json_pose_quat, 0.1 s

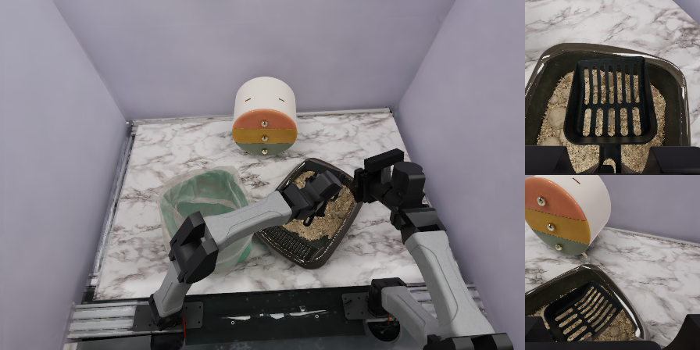R 296 -263 202, 84 27 -48, 31 -95 0, 44. L 275 -148 120, 57 -39 -72, -52 -85 6, 20. Camera -115 25 925, 54 -1 -84, -5 -100 -1
{"right": {"position": [0.296, -0.263, 0.202], "rotation": [0.078, -0.849, -0.135, -0.505], "gripper": 0.044}, "left": {"position": [0.275, -0.148, 0.120], "rotation": [0.126, 0.897, -0.238, 0.351], "gripper": 0.020}}

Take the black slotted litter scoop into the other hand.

{"right": {"position": [0.264, -0.244, 0.195], "rotation": [0.073, -0.829, -0.117, -0.541]}, "left": {"position": [0.257, -0.127, 0.158], "rotation": [0.093, 0.909, -0.187, 0.360], "gripper": 0.000}}
